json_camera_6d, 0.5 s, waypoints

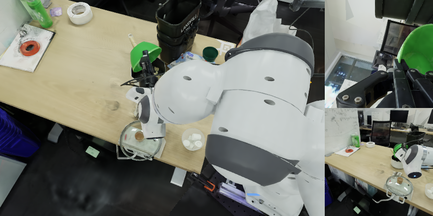R -66 -217 832, -11 -93 34, 20 31 93, 4. Camera 865, -1 -44 -90
{"arm": {"position": [-0.066, -0.217, 0.832], "rotation": [0.973, -0.171, -0.151, 0.199, 0.312, 0.929], "gripper": 0.004}}

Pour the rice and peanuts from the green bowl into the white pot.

{"arm": {"position": [-0.107, -0.273, 0.833], "rotation": [0.885, -0.353, -0.303, 0.456, 0.532, 0.713], "gripper": 0.000}}
